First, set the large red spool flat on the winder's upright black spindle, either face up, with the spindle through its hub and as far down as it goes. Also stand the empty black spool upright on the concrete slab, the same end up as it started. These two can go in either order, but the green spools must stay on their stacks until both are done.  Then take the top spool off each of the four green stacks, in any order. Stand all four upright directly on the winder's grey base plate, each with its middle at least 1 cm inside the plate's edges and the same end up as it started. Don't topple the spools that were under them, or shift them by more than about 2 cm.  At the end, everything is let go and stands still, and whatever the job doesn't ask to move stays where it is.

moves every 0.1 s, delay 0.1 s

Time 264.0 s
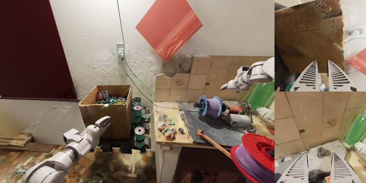C527 R666590434531562572592501460079e613560303 L461608376529517594512402514031e418589210 E500527

R462501500502497499500
R462500500503497499500
R462500500503498499500e497519488
R461500500503498499500e497517489
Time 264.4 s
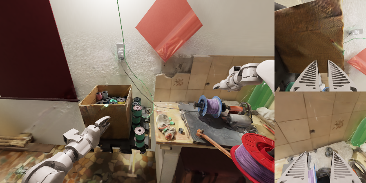C527 R651588434529558576593501463079e610567300 L461608376529517594512402514031e418589210 E500527

R467495500504498498500
R465496500504498499500
R463497500504498499500
R462498499503497499500
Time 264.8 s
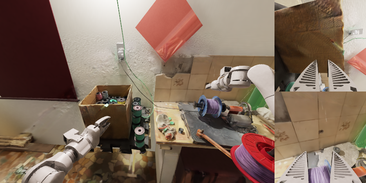C527 R637586434529554579594500466079e608574296 L461608376529517594512402514031e418589210 E500527

R462499497503497500500
R463500495503497500500
R463501494503496500500
R464503493503496500500
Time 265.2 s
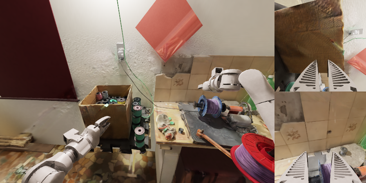C527 R622586432526550582595500470079e604580294 L461608376529517594512402514031e418589210 E500527

R465505491502496500500
R465507489502496500500
R465508488502495500500
R466511486501495500500
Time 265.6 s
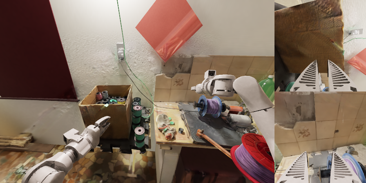C527 R608587428522547586597500476079e601585289 L461608376529517594512402514031e418589210 E500527

R468512484501495500500e488516485
R468513483500495501500e488517484
R470515481500494501500
R472515481500494500500
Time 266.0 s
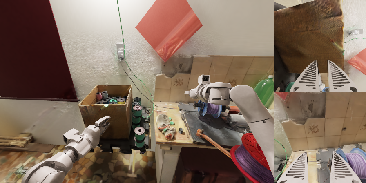C527 R593591421514546588599500485079e598591282 L461608376529517594512402514031e418589210 E500527

R474516480500495500500
R475515480500495500500
R474515480500494500500
R474515481500494500500e494511480
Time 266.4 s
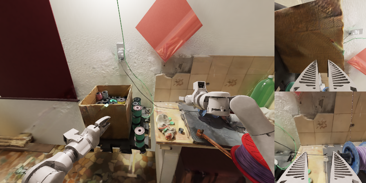C527 R584596414507547588600500492079e598595275 L461608376529517594512402514031e418589210 E500527

R475515481500495500500e492511480
R473516479499495501500
R473516479499494500500
R473514481500494500500
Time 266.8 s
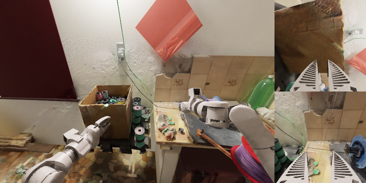C527 R573602406500547588600500500079e597598267 L461608376529517594512402514031e418589210 E500527

R475514481500495500500
R475514480500495500500
R474514480500494500500
R474514480500494500500e495505478
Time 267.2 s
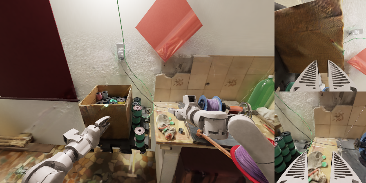C527 R562608398492548588600500509079e598600259 L461608376529517594512402514031e418589210 E500527

R475513481500495500500e493505478
R472515479499494501500
R474514480500494501500
R475513481501495500500
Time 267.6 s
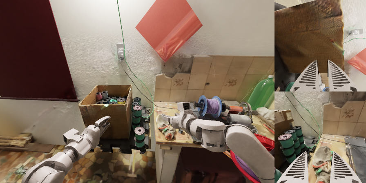C527 R551614391485548586598501517079e597601251 L461608376529517594512402514031e418589210 E500527

R474514480500495500500
R474513480500494500500
R475512481500494500500
R475512481500495500500
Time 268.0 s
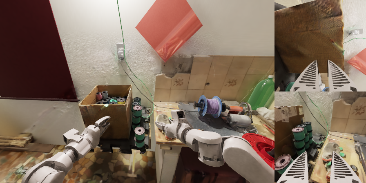C527 R539620382478548585597500525079e599600244 L461608376529517594512402514031e418589210 E500527

R475511482501495500500
R474511482501494500500
R474512481500494500500e498499486
R475511481500495500500e497500487
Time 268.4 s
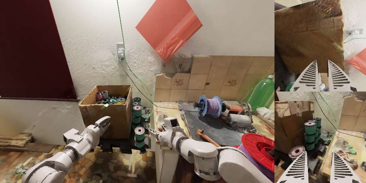C527 R529625375471549582594500533079e600599239 L461608377529517594512402514031e419589210 E500527

R475511482500495501500
R485505490501497501500
R489505492500498500500
R487506491500497500500
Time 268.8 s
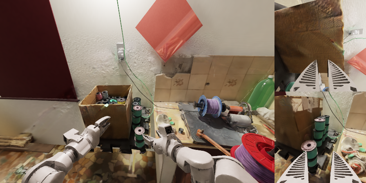C527 R520629368465549580592501539079e600599236 L461608377529517594512402514031e419589210 E500527

R489504493
R491503495501498500500
R494502496
R496501497
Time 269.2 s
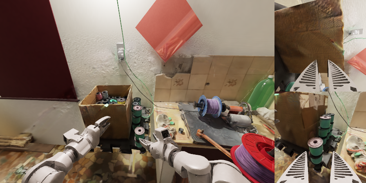C527 R515632365463549579591501542079e600599235 L461608377529517594512402514031e419589210 E500527

R496501497501499500500
R496501498
R496501498500499500500
R497500498
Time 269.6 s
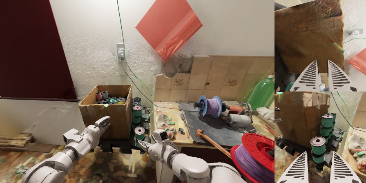C527 R514633364462549578590500544079e600599234 L461608377529517594512402514031e419589210 E500527

R496500498501499501500
R495500497
R498500499
hold
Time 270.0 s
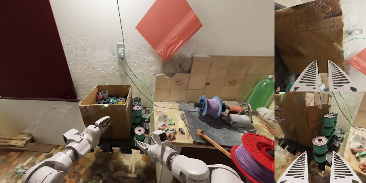C527 R512634363461549578589501545079e600599234 L461608377529517594512402514031e419589210 E500527

R500498501
R500498501
R500498501
hold
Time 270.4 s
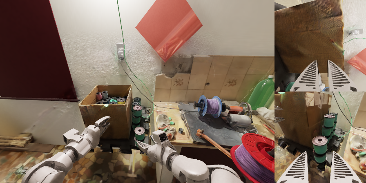C527 R512633363461549578590501545079e600599234 L461608377529517594512402514031e419589210 E500527

hold
hold
R498501505
R496502510499499499500
R493502519
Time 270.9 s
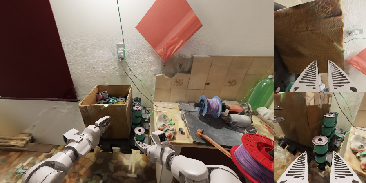C527 R512634364461549578589501545079e599599235 L461608377529517594512402514031e419589210 E500527

R489503524
R489502524
R490500522
R492500518
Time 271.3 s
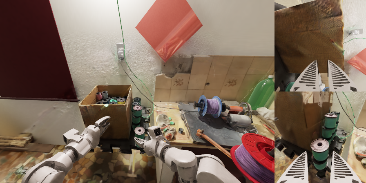C527 R508636372460549577589501545079e594602242 L461608377529517594512402514031e419589210 E500527

R494499515
R498499509
R500499504
R501500502500500500460
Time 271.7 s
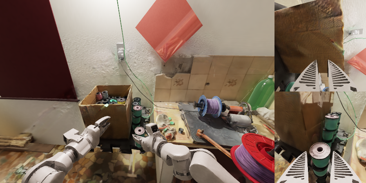C527 R505636376460549577589501545079e591603247 L461608377529517594512402514031e419589210 E500527

R500499501500500500460
R500498501501500500460
R501499501501500500460
R500499501500500500460
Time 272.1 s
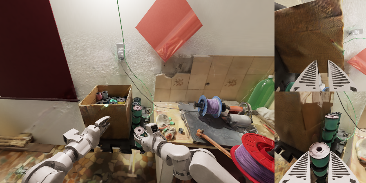C527 R505636376460549578589501545062e591603247 L461608377529517594512402514031e419589210 E500527

R501493498
R502485496
R503472493
R504464489
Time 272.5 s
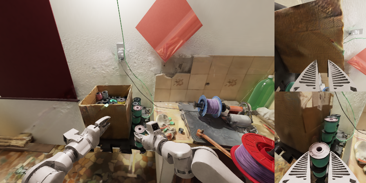C527 R506631376461549578589500545062e591603247 L461608377529517594512402514031e419589210 E500527

R502470490
R501480492e490503499
R500490495e492503497
R498498496
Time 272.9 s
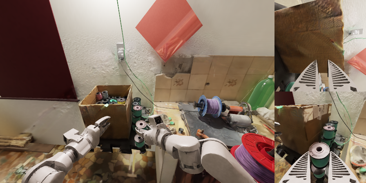C527 R508621373461549578589500545062e589604248 L461608377529517594512402514031e419589210 E500527

R499501498
hold
hold
hold
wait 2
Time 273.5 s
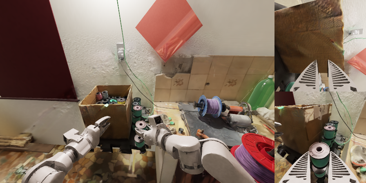C527 R508621373460549578589500545062e588604248 L461608377529517594512402514031e419589210 E500527

hold
R508499502500503500505
R516498504500505500500
R525498505500507500500
R531498505500508500500
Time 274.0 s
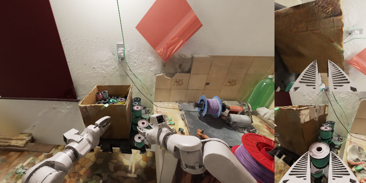C527 R513619374464549580591500541062e588604246 L461608377529517594512402514031e419589210 E500527

R533499506499509500500
R532499506499509500500
R532498506500509500500
R532498506500509500500
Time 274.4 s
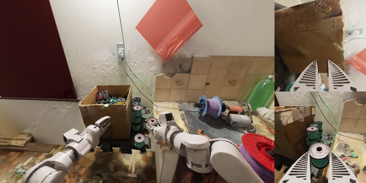C527 R527618378475549584596500528062e586605244 L461608377529517594512402514031e418589210 E500527

R533498506499510500500
R533498506499510500500
R532498506500509500500
R532498507500509500500
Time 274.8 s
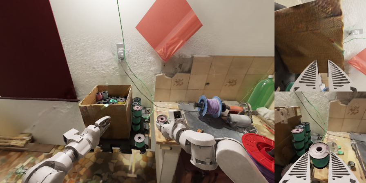C527 R541617381487549586599500515062e584605242 L461608377529517594512402514031e418589210 E500527

R533498507500509501500
R533498507499509501500
R533499506499510500500e482503503
R533498507500510500500e480503504
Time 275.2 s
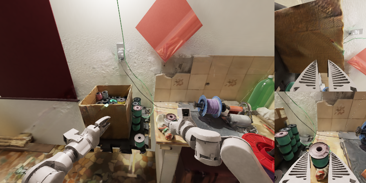C527 R555616384499549587600500501062e581606243 L461608376529517594512402514031e418589210 E500527

R535497507500510500500
R536497506500510500500
R536497506500510500500
R535498505500510499500
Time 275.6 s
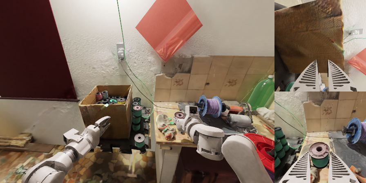C527 R569615386511549586599501487062e575607244 L461608376529517594512402514031e418589210 E500527

R535497505500510499500e481501508
R537497504500510500500e479501509
R533498503500510501500
R534498503500510500500
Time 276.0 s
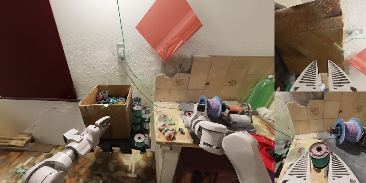C527 R584614388523549584596500473062e569607248 L461608376529517594512402514031e418589210 E500527

R536498502500510499500
R537498502500510499500e483499512
R537498501500510500500e480498513
R531499500500510501500
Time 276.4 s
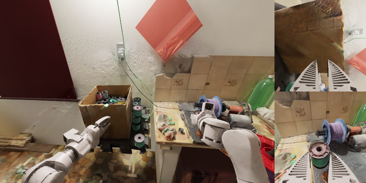C527 R599614388536549579591499460062e564607252 L461608376529517594512402514031e418589210 E500527

R533498500500510500500
R536498500501510500500
R537497499501511500500
R537497499501511500500e483495518
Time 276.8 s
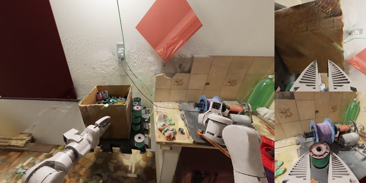C527 R613614388546550574585500447062e561606257 L461608376529517594512402514031e418589210 E500527

R536497500501511500500e482494520
R530500500500509501500
R533499499500510500500
R536497499500511499500
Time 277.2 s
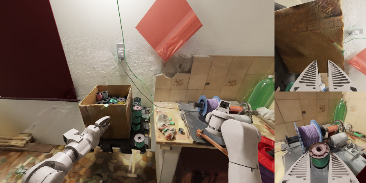C527 R628614387556550566576500435062e556605263 L461608376529517594512402514031e418589210 E500527

R534503500501510500500e492494518
R533508500501509500500e491494514
R521520501501506501500
R515524501501505500500
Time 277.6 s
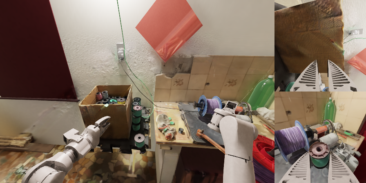C527 R641618386565550558567500426062e554603268 L461608376529517594512402514031e418589210 E500527

R509518499500503499500
R504516499
R502516500e495500496
R501516499e495500496
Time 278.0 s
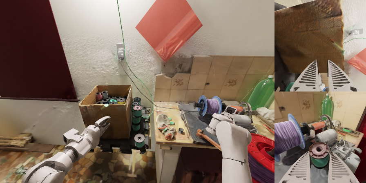C527 R644625386567549556565500424062e554603267 L461608376529517594512402514031e418589210 E500527

R500514500
R502509499
R502507499
R502506499
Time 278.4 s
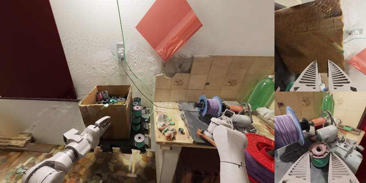C527 R644630386566549556565500424062e553603265 L461608376529517594512402514031e418589210 E500527

R501505500
R501504500
R501504500
R501504500
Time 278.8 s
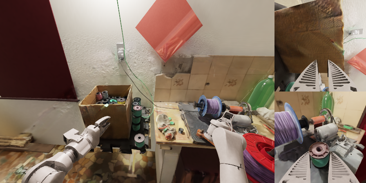C527 R644633386566549556564500423062e553604264 L461608376529517594512402514031e418589210 E500527

R500503500
hold
hold
hold
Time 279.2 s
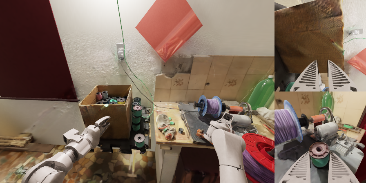C527 R644634386567549556564500423062e553604264 L461608376529517594512402514031e418589210 E500527

hold
hold
hold
R501500500500500500514
R501500500500500500513
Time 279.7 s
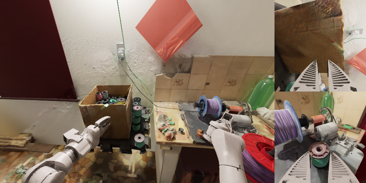C527 R644634386567549556564500424064e553604264 L461608376529517594512402514031e418589210 E500527

R501500500500500500508
hold
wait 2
R498495498
R495490496
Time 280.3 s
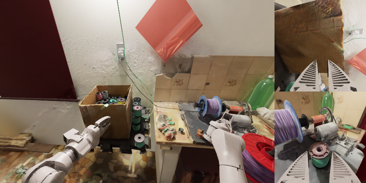C527 R644634386567549556565500424073e553604264 L461608376529517594512402514031e418589210 E500527

R491481493
R487475491
R486471491
R487469493
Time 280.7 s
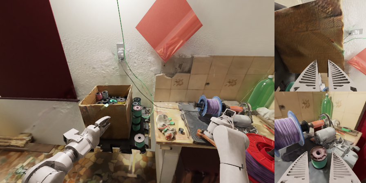C527 R642625383567548556564499423073e551603264 L461608376529517594512402514031e418589210 E500527

R489476496
R491483499
R493493500
R495498502
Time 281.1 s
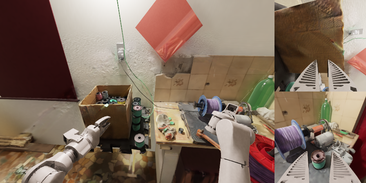C527 R640616380568549556564499423073e549602265 L461608376529517594512402514031e418589210 E500527

R496500502
R496500502
R496501501
R496501501
R497500501
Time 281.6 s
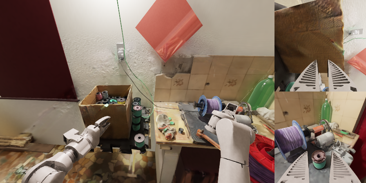C527 R639616381567549556564499423073e549602266 L461608376529517594512402514031e418589210 E500527

hold
hold
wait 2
R492500501500498500507
R483500502500495500507
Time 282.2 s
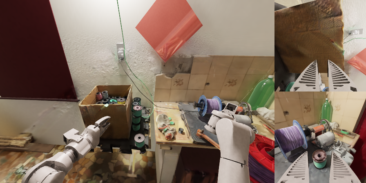C527 R638616381567549556565500424075e549602265 L461608376529517594512402514031e418589210 E500527

R473502503499491500500
R468503503499488500500
R467503502500488500500
R467503502499488500500
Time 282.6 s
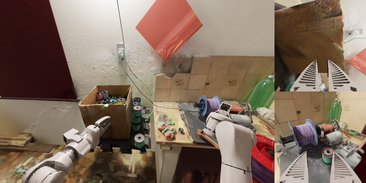C527 R626615383558549565574501433079e549604260 L461608376529517594512402514031e418589210 E500527

R466503502499488499500
R466502503500488499500
R466503502500488500500
R467503502499488500500
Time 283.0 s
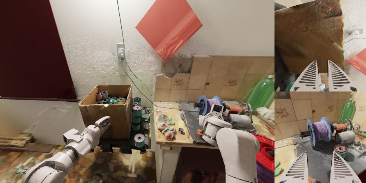C527 R611616385546549574585501447079e552605253 L461608376529517594512402514031e418589210 E500527

R466503503499488499500
R466502503499488499500
R466502503499488499500
R466502503500488499500e519503490
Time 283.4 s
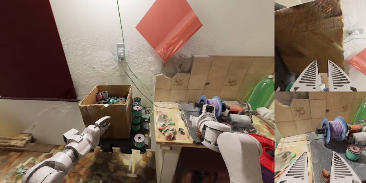C527 R596616387532549581593500463079e556606248 L461608376529517594512402514031e418589210 E500527

R466502503500488500500e521503491
R469501503500489499500
R467500504500489499500
R466501504500488500500
